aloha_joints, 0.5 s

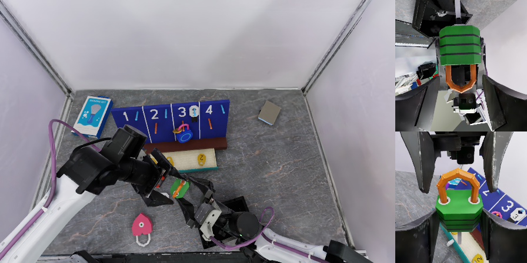R joints 56 77 19 72 -3 -27, 217 13 232, 48 84 25, 72 -54 43, 58. L joints -34 85 88 -69 31 -86, 201 26 274, 1 -63 -78, 70 -55 45, 66. Camera 56 -23 877, 47 -2 -88, -2 -100 1
[-0.599, 1.481, 1.541, -1.201, 0.533, -1.499, 0.77, 0.980, 1.348, 0.327, 1.261, -0.061, -0.465, 0.68]

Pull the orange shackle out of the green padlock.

[-0.601, 1.480, 1.539, -1.199, 0.532, -1.509, 0.15, 0.976, 1.349, 0.327, 1.258, -0.070, -0.462, 0.19]
